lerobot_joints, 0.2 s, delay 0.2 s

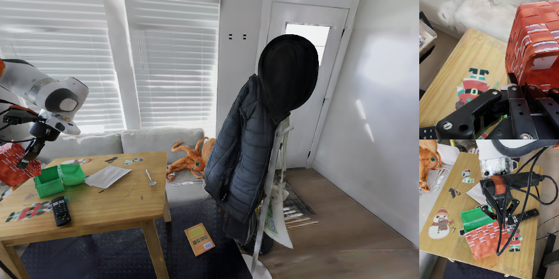R joints 2 12 7 -94 32 84 56, 502 229 159, -41 51 -76, 76 65 2, 3. Camera 15 -434 478, 92 2 -39, 3 -100 1
{"j1.pos": 2.5, "j2.pos": 11.9, "j3.pos": 6.6, "j4.pos": -94.1, "j5.pos": 32.3, "j6.pos": 84.3, "j7.pos": 55.9, "grip.pos": 4}

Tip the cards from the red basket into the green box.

{"j1.pos": 2.9, "j2.pos": 13.3, "j3.pos": 6.2, "j4.pos": -92.7, "j5.pos": 33.7, "j6.pos": 83.5, "j7.pos": 55.9, "grip.pos": 0}
